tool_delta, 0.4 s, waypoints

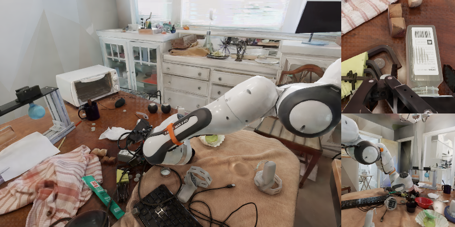R -181 605 617, -67 72 19, 28 1 96, 69. Camera 625, 0 51 86, 100 1 0

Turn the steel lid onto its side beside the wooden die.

R507503499499501500499
